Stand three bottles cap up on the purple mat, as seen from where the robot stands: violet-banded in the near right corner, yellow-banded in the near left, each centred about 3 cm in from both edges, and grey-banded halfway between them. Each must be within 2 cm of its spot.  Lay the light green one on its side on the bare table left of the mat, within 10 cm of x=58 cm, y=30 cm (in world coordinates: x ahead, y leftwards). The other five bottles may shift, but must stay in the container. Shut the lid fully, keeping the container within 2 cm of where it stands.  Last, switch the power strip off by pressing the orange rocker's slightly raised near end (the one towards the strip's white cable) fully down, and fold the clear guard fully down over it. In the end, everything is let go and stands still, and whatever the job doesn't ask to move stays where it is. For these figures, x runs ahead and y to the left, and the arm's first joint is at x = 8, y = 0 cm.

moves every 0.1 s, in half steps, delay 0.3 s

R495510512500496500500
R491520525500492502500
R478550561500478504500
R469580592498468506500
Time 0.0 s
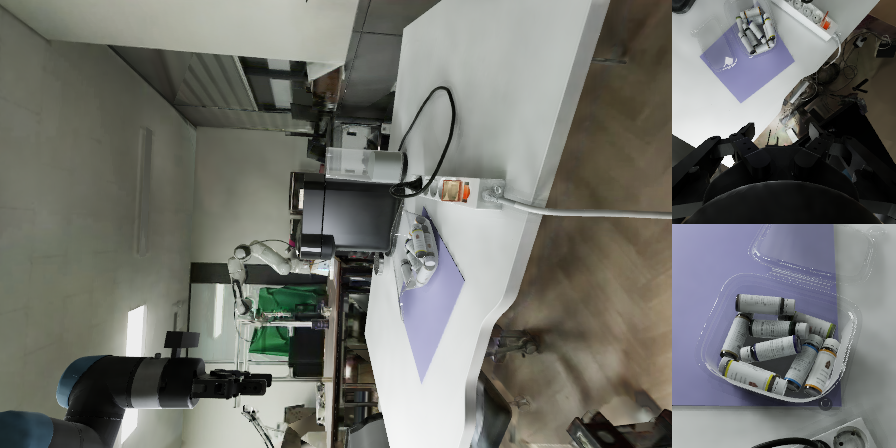C505 R346485260501600498598499483085

R457610628498456506500
R449632651498448508500
R442646665498444508500
R440652673499442510500
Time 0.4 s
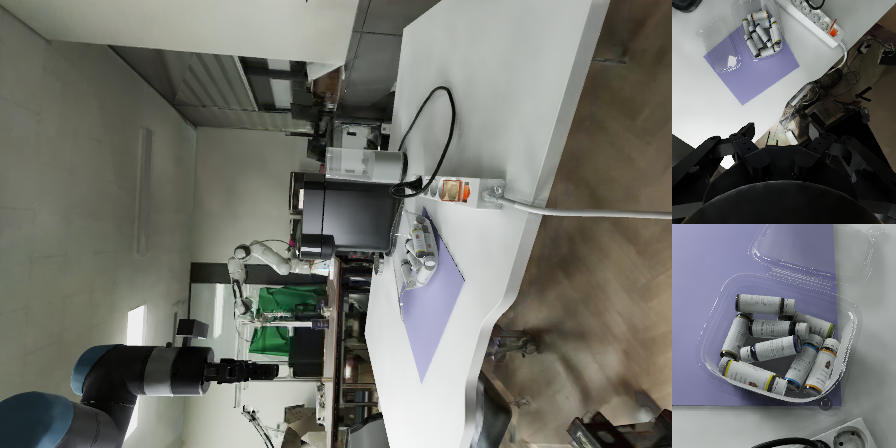C505 R344490267499600499599500490085

R438656677499442510500
R438656679499442510500
R442644667502448508500
R447634653502452508500
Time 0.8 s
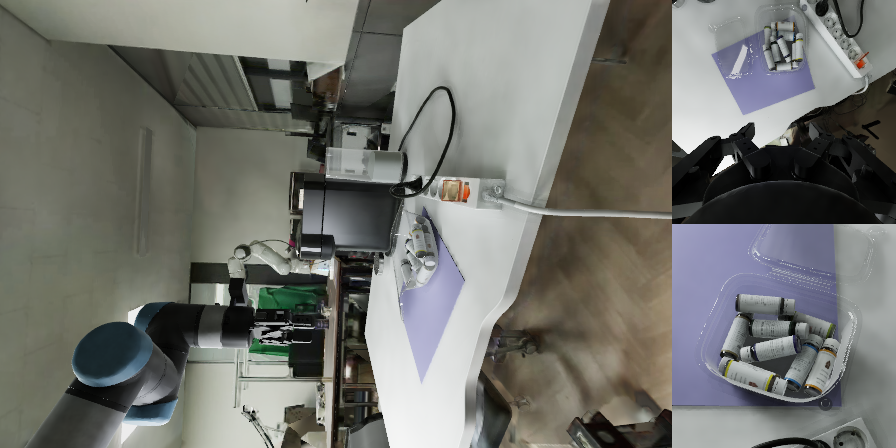C505 R337506286497600497599504512085

R459606620502462506500
R469582590500470504500
R479554557500482504500
R486534533500488502500
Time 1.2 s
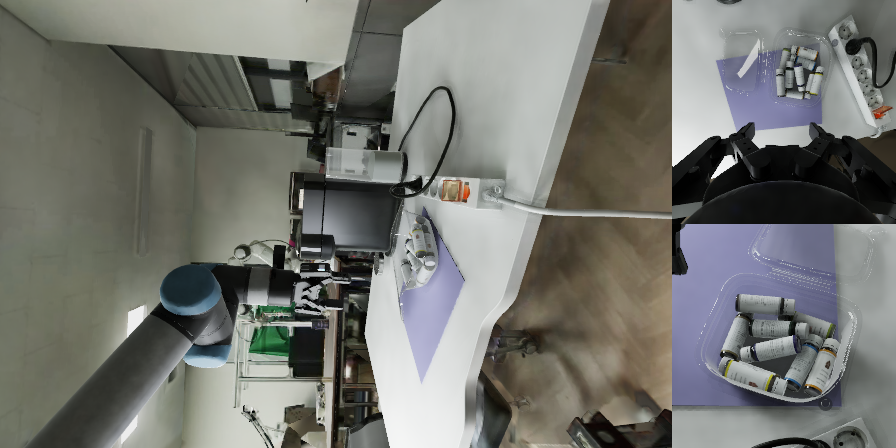C505 R331523307493600497594507534085

R493520516500494502500
R496512508
R498506502
R498504500
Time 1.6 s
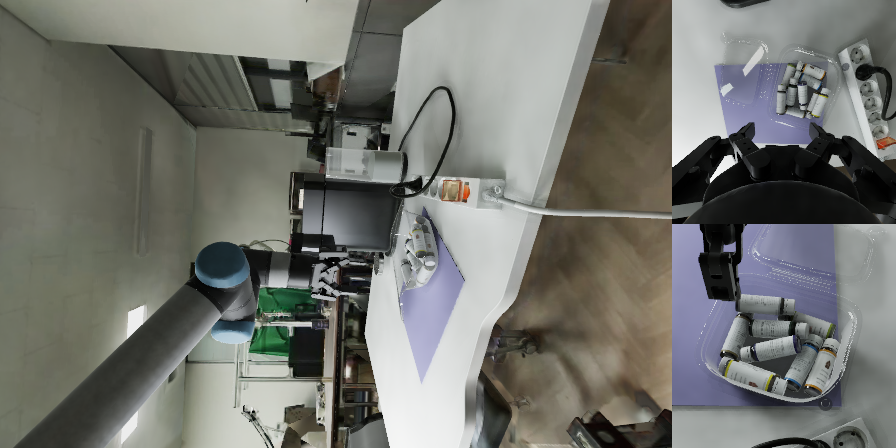C505 R328530316492600497590509542085

hold
hold
hold
hold
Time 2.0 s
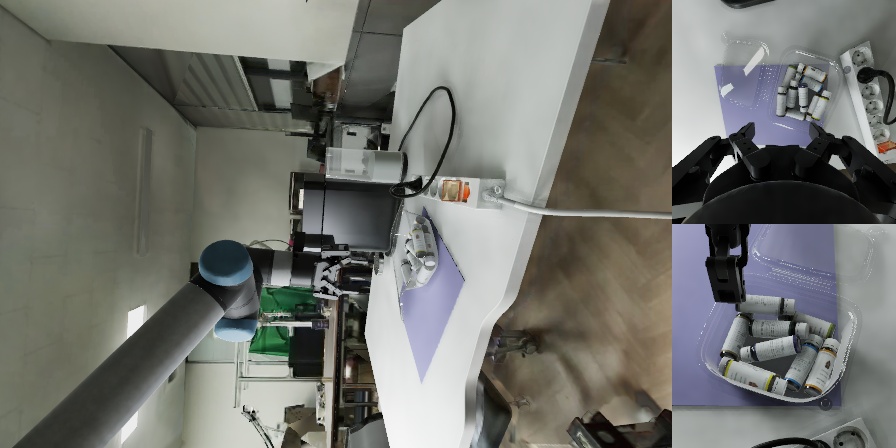C505 R327531316492600496590509543085

hold
R500510502490500499460
R500518504482500499460
R498542508460498498460
R495562512442498497490
R495578516428498498460
R495586518420498497472
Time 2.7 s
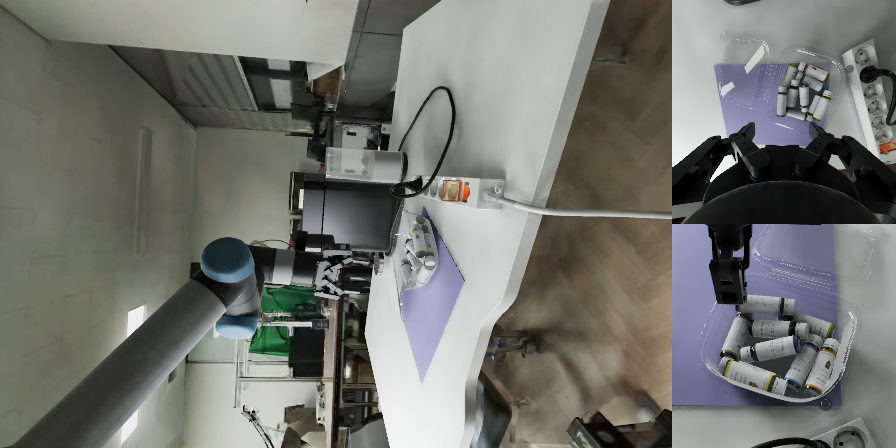C505 R327532316492599493590510543077

R493586510430498498481
R494586502442498499481
R492580492460498498500
R493574484476500499500
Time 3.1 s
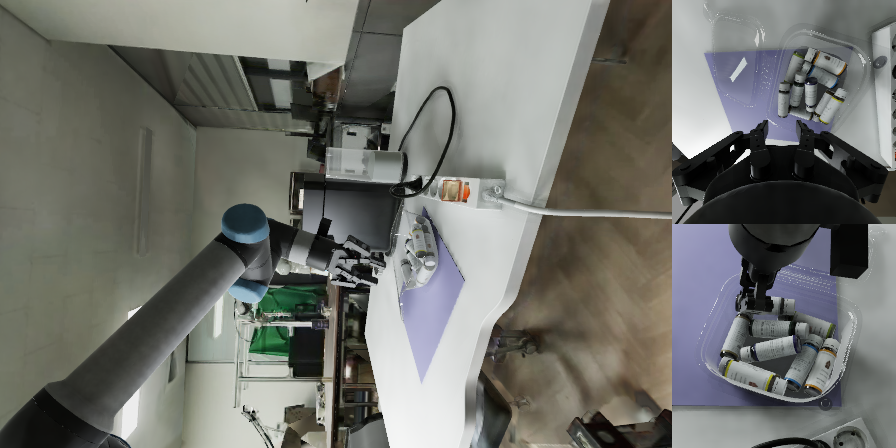C505 R326541318493594467589520540037

R493560484486500499500
R495550484494500500500
R497534488
R499522490
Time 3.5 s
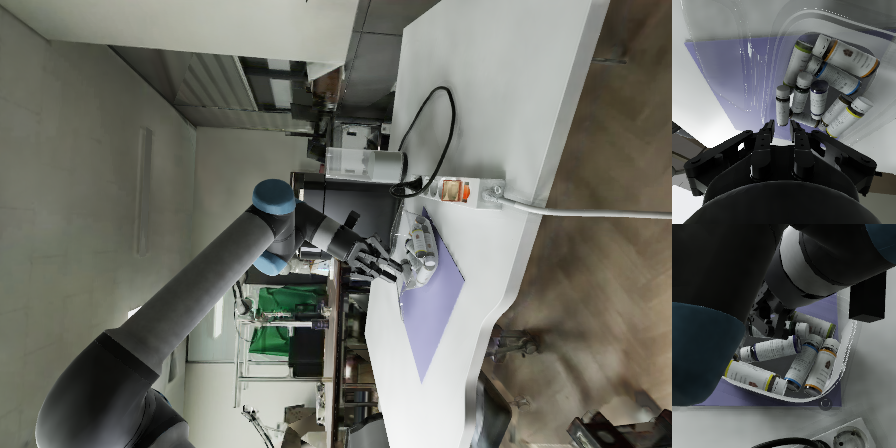C505 R325551318494586450589527536026

R498512494
R500506494
R500504496
R500504496
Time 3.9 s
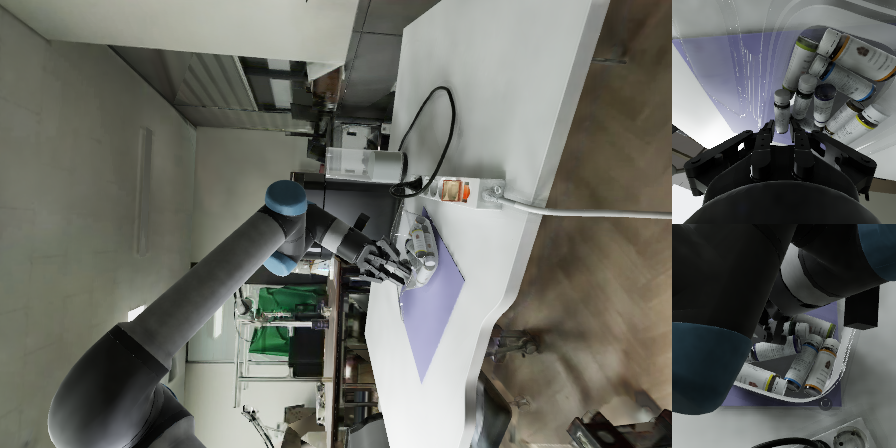C505 R325555316494585448589528536026

R500502498
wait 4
R500500500500500500474
R500500500500500500474
R500500500500500500474
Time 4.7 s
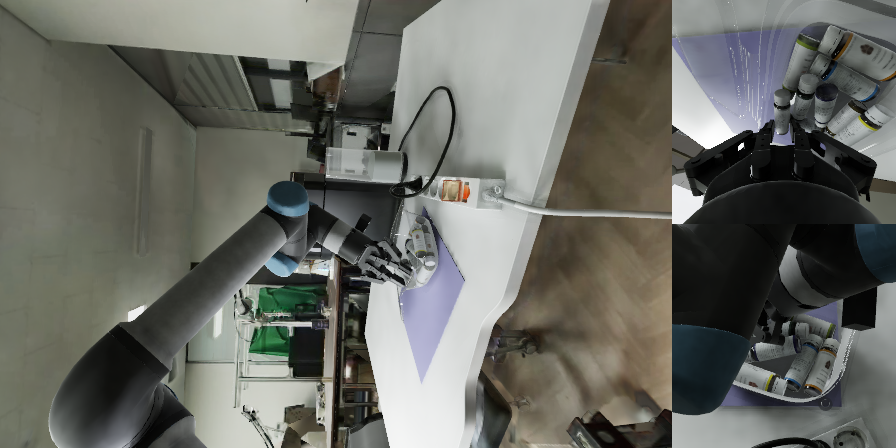C505 R324556316494585448589528536026

hold
R502488504500500500478
R504476508500500500478
R506452502500500500478
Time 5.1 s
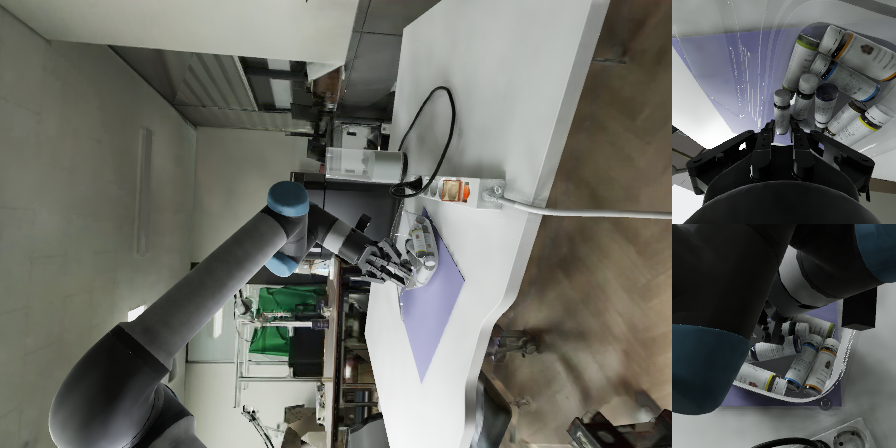C505 R324556316494585448589528536022

R508430498
R508426494
R507428490
R506446492
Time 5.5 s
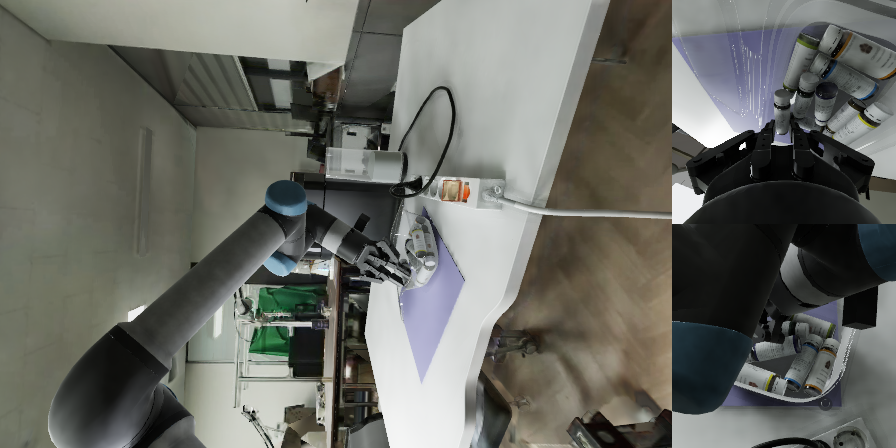C505 R325554316494585447589528535022

R504462496
R504476500
R504484502
R504488502
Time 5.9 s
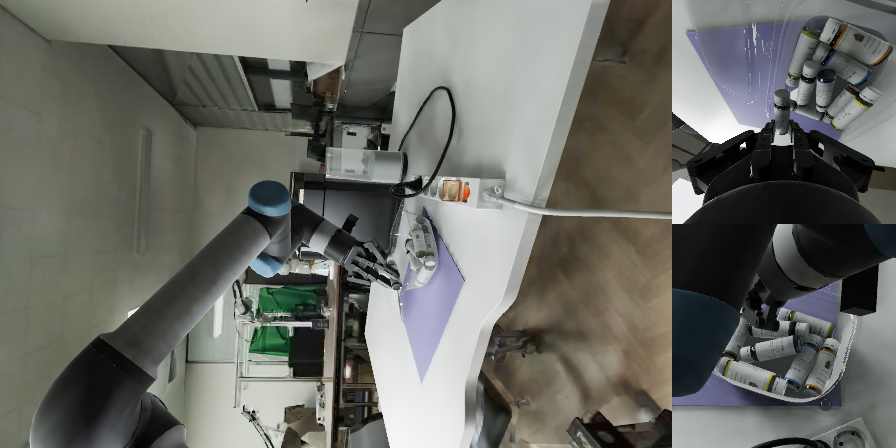C505 R325547315494585447589528535022

R504490502
R502492502
R502494502
hold
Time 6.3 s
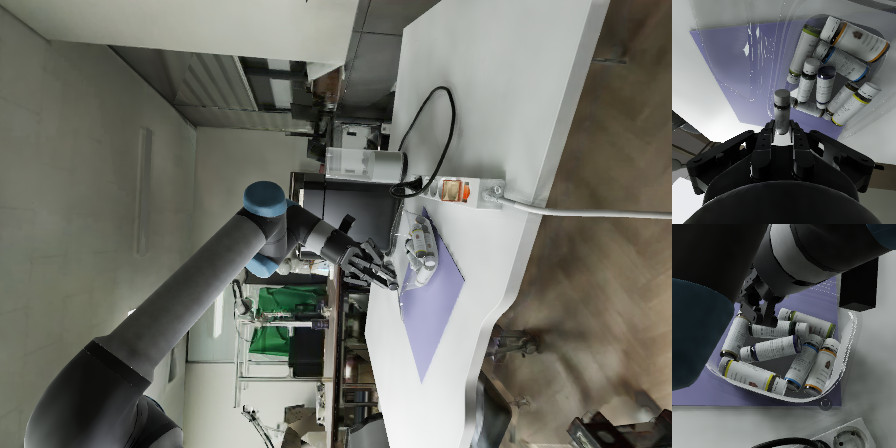C505 R325545314494585447589528535022

hold
hold
hold
hold
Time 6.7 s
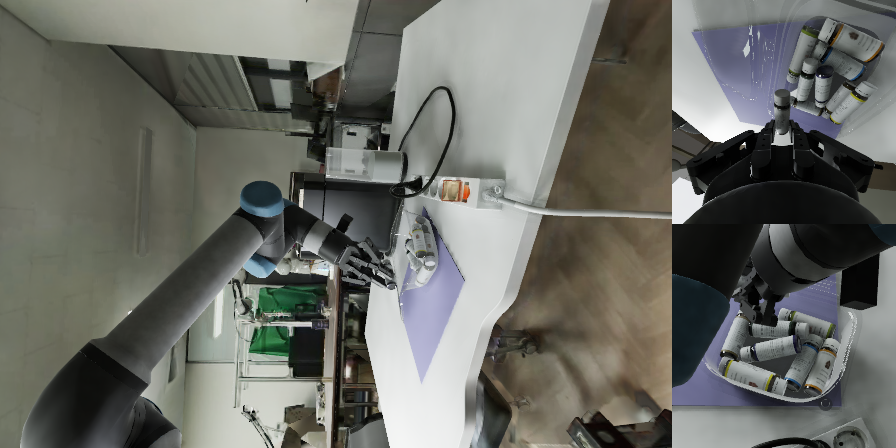C505 R326544315494585448589528536022

R500500494504502492490
R501498488509504484490
R502494468524510463490
R503488452537514444490
R504486428563526423490
R505484412585536409490
R506490404609548410490
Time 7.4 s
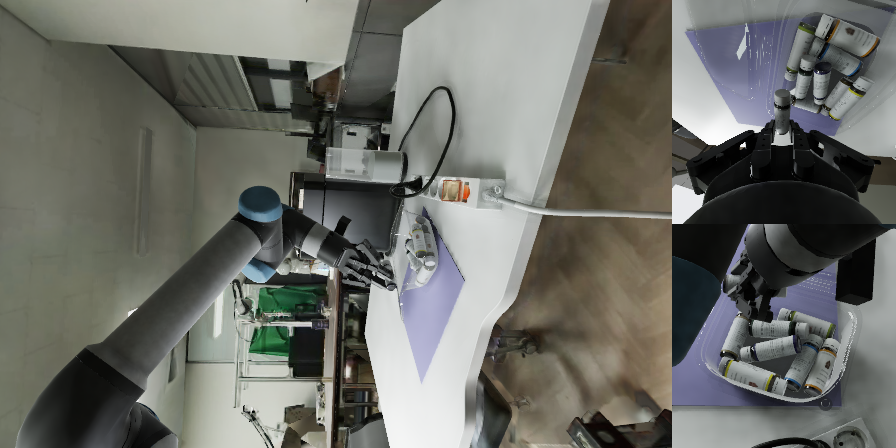C505 R326544313499587451591520535022

R504496402627556415490
R503508406642562434490
R503518412653562451490
R502534424660560473490
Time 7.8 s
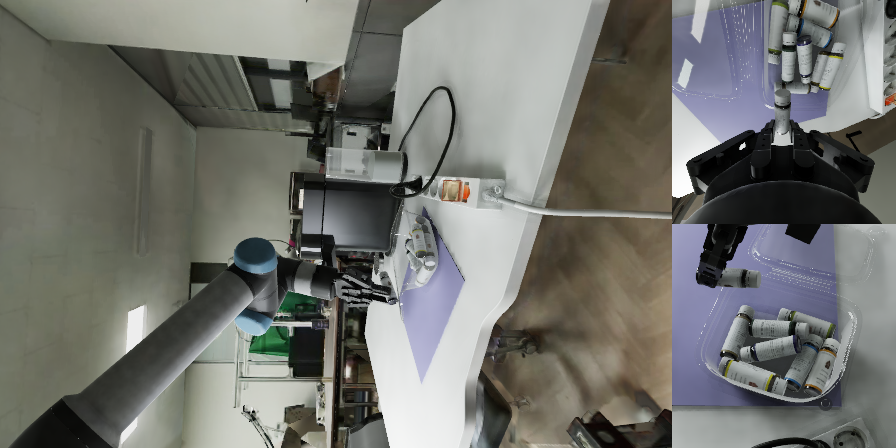C505 R327543303528593478595477522022

R502544432663556491490
R501554446650548507490
R501564456637542516490
R502562466611532520490
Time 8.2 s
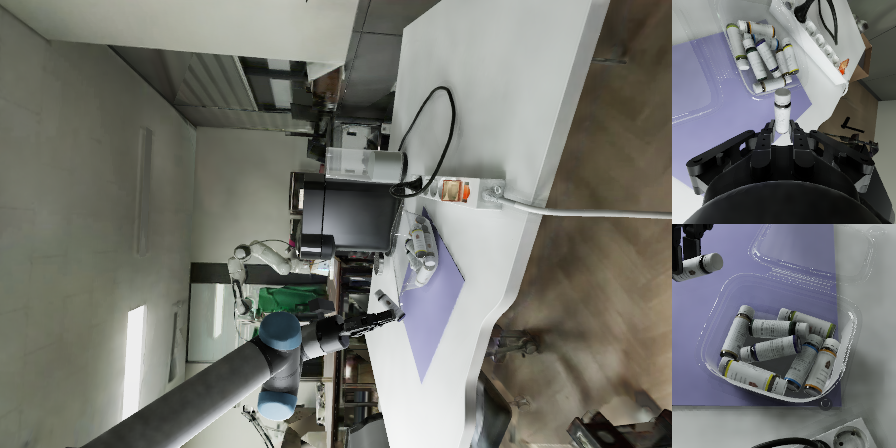C505 R327546294551583524586454476022

R501560474589524519490
R503554482561514516490
R503550488539508510490
R502546492522504505490
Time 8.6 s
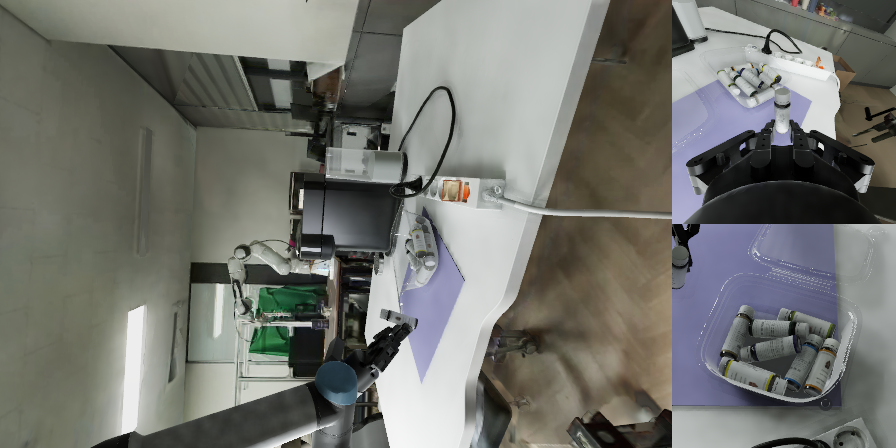C505 R327552289556561557579482441022

R500542494510502503490
R500532496
R500522496
R500514498
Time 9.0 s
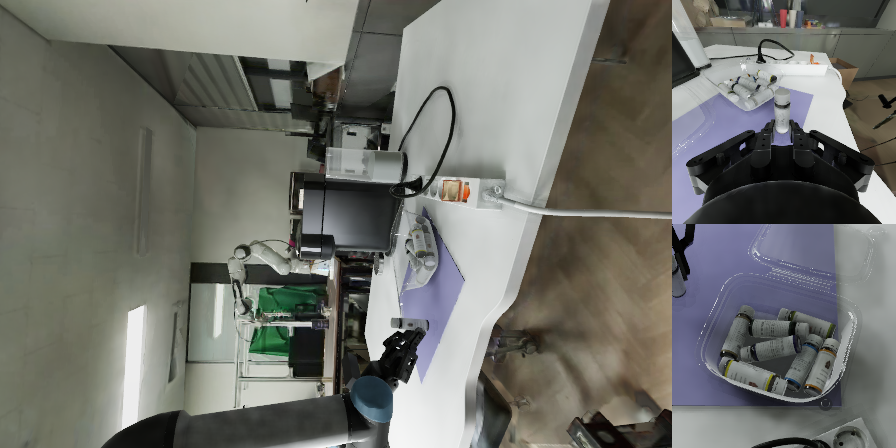C505 R327558287556551566576499436022

R498510498
R498506500500500500525
R498506500500500500525
R498504500500500500525
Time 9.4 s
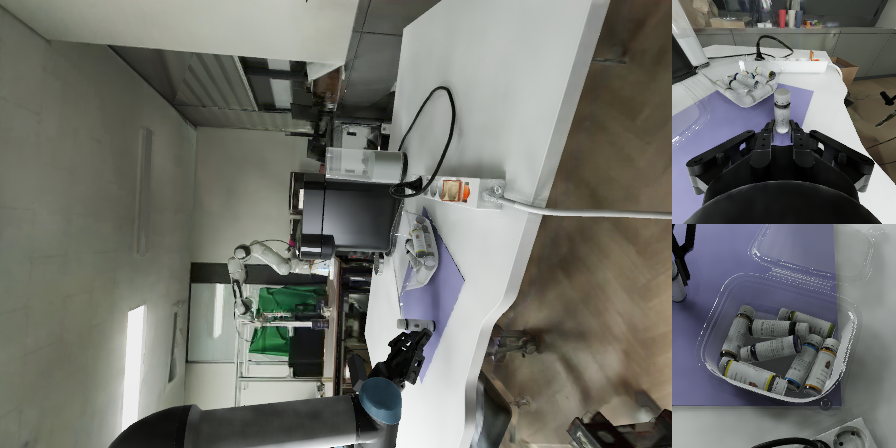C505 R328561287556550566576500435022

R500504500500500500525
R500502500502500500516
hold
hold
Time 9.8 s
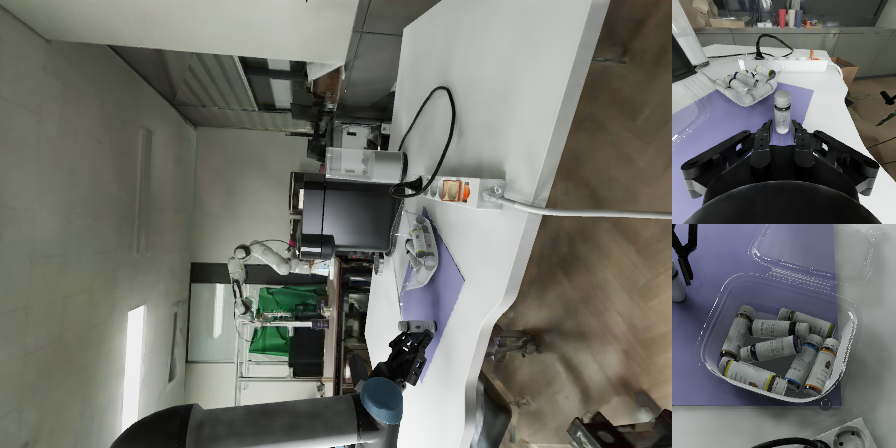C505 R327561287556550566576500435038

hold
hold
hold
hold
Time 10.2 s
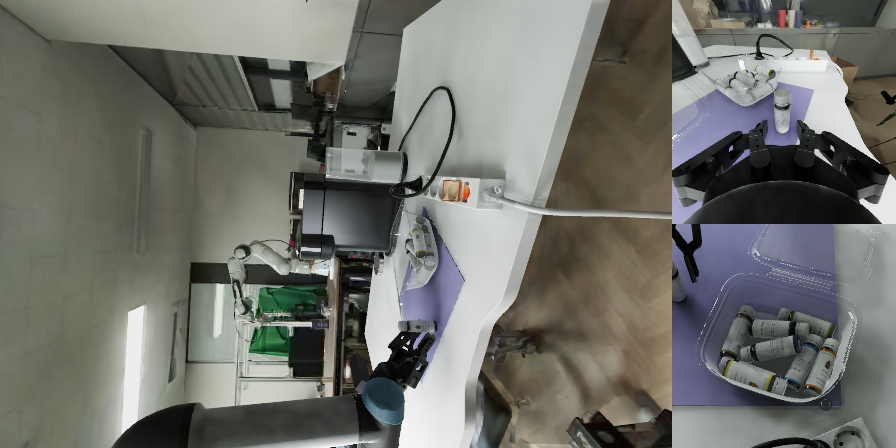C505 R327562287556550566576501435046

R492488492
R487478483
R477444475492500498500
R472414470484498495500
R481384485464496492500
R490364503449494487500
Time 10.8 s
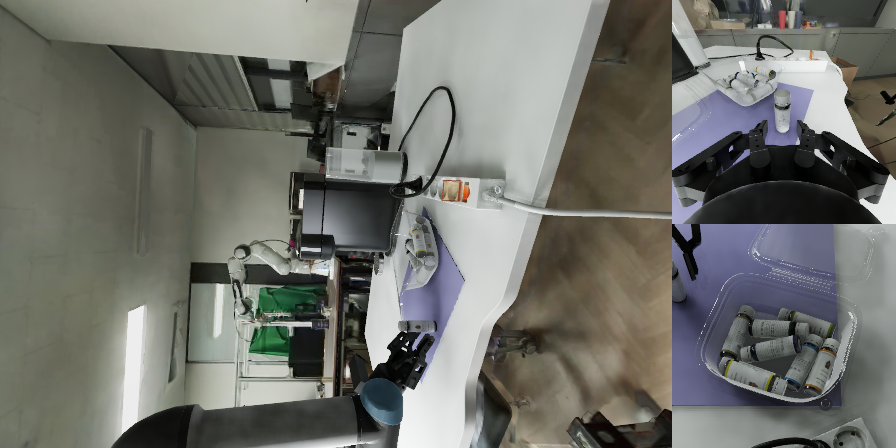C505 R327561286556550566576501435046

R510362539423488486481
R526366568401484486481
R548392611380474493481
R564416644368468502490
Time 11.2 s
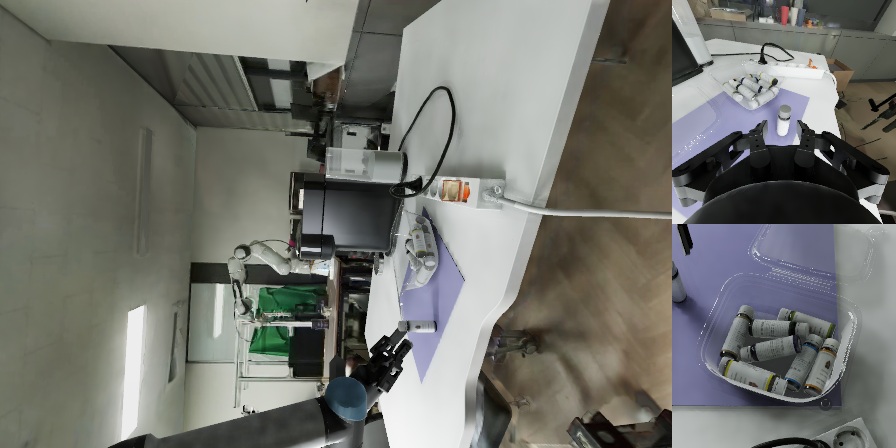C505 R324549285557556560577490437046

R575454667367460518500
R580482679372458533500
R575508667389460542500
R567526652405462547500
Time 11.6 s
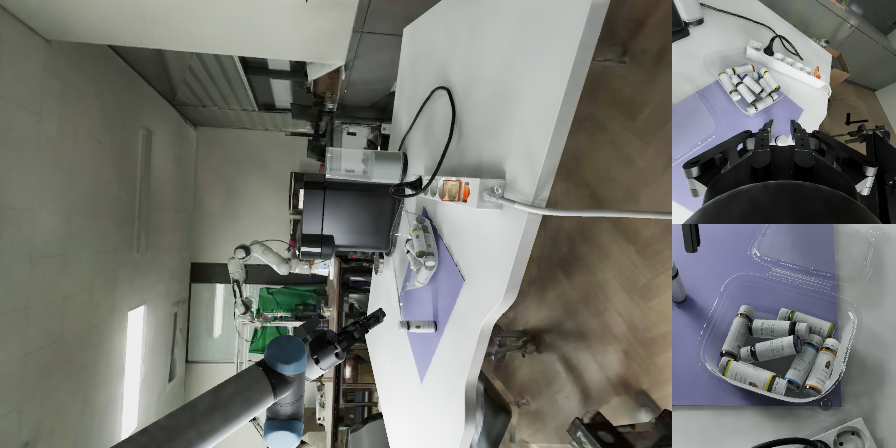C505 R328537297556575534580460456027

R551530617429470542500
R539528588450478535500
R525520556469486524500
R516512531481492515500
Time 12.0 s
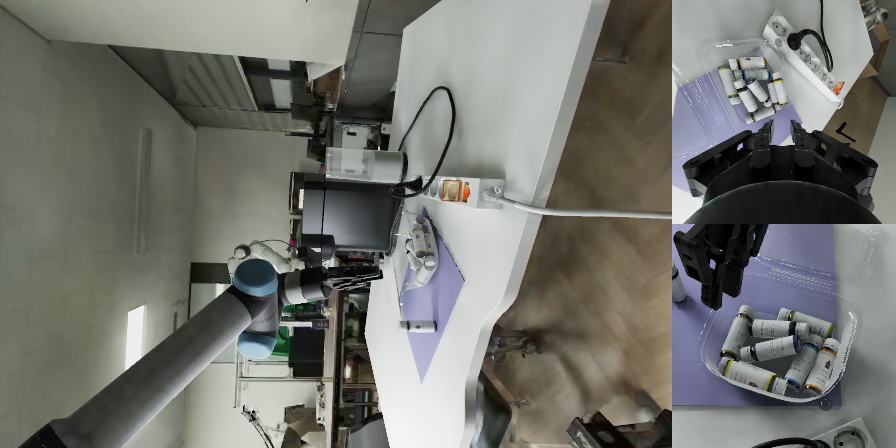C505 R336537317541591501591459491027

R509506517490496507500
R506504506496498504500
R504502502
hold
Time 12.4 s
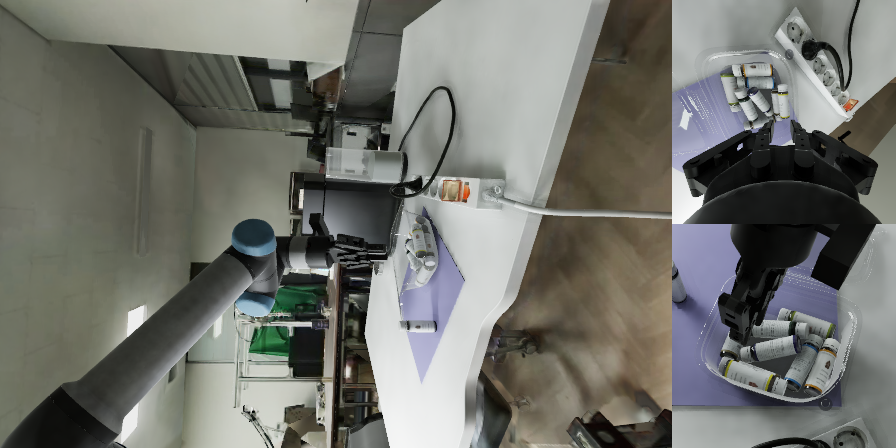C505 R340539325531594488595470504027

hold
hold
hold
hold
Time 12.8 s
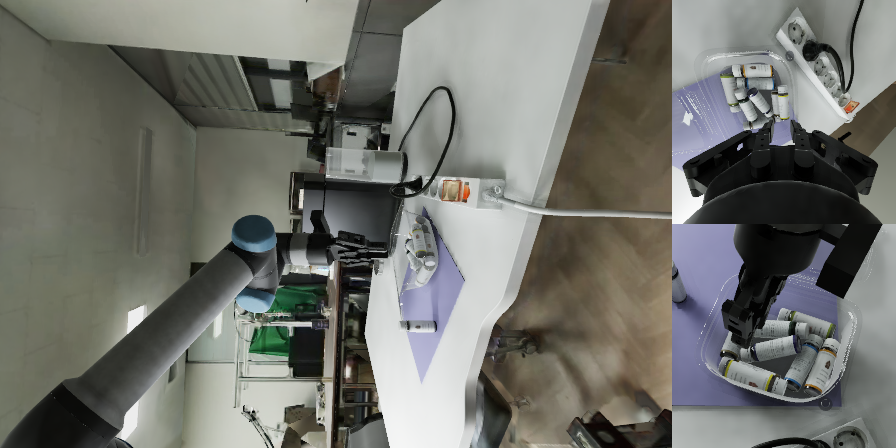C505 R340540326530595487596471505027

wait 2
R498504500494500496500
R498508500491502489500
R498522502475504475500
R498534502464506462500
R498542502457506453500
R498544502453506451500
R506548498460504458500
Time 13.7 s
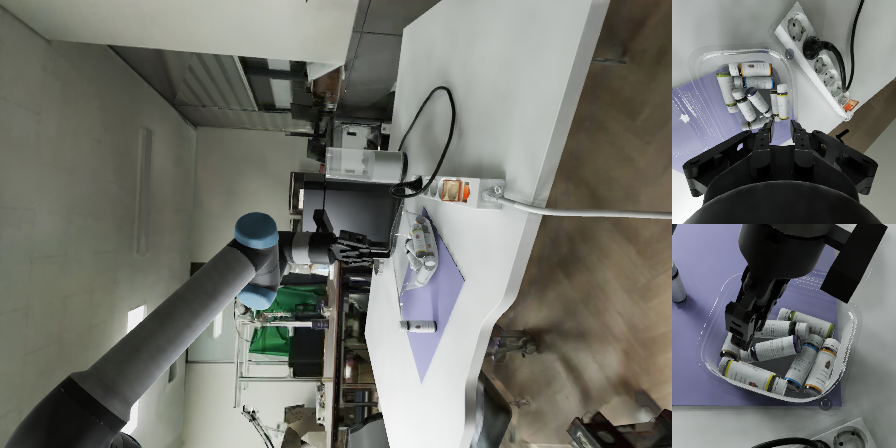C505 R341541326533593483594467505027

R514552497470502468500
R522552493481502479500
R527550492489500487500
R525542491494500494500
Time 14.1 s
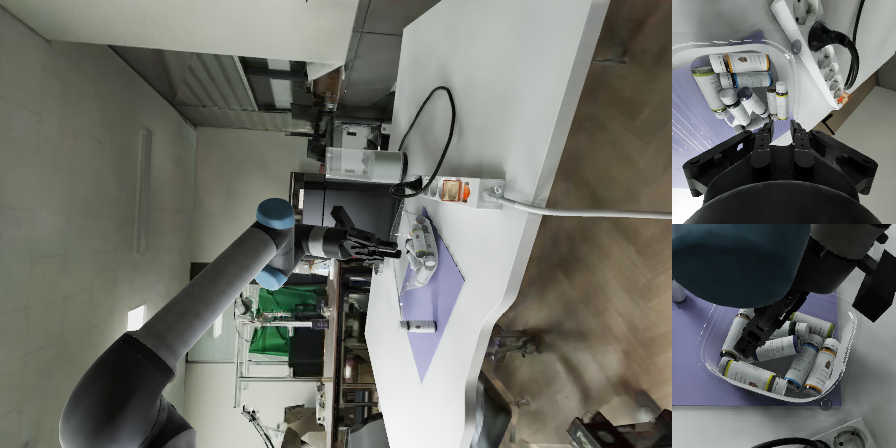C505 R341547326549580466587451510027

R523536491
R516526493
R510516497
R506510498
